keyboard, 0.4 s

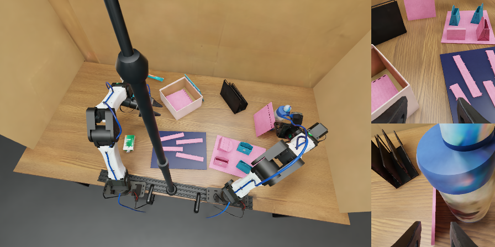R 478 841 438, -16 58 80, 95 30 -2, 29. L -123 820 504, 92 39 -8, -13 10 -99, 45. Camera 1003, 1 89 46, 100 -1 0

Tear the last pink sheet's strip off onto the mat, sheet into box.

R> a1 f7 w10 x5
